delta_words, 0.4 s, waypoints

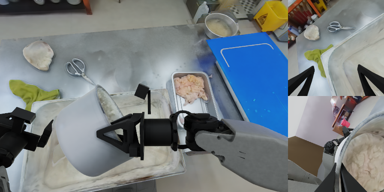R -63 309 39, -99 12 0, 10 87 49, 8. L -319 474 104, -3 62 79, 88 39 -27, 89. Camera 663, 8 92 38, 100 -8 0

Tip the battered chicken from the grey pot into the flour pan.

R right 52 down 20 near 5 tipnear 10 cw 1 tipleft 16 close 8 L right 0 close 1
